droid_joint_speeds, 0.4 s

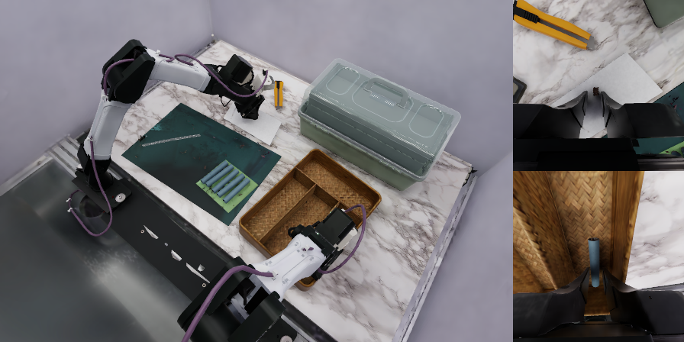R joints -9 69 27 -30 2 -1, 190 -338 22, 31 -8 -95, -15 -99 3, 25. L joints -19 130 90 -7 10 10, 521 113 26, 59 -37 -72, -53 -85 0, 26. Camera -58 -349 831, 41 32 -85, 62 -79 0

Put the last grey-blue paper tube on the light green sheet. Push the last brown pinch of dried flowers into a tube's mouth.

[0.01, 0.00, 0.00, 0.00, 0.00, 0.00, 0.91, 0.00, 0.00, 0.00, 0.00, 0.00, 0.00, 0.89]
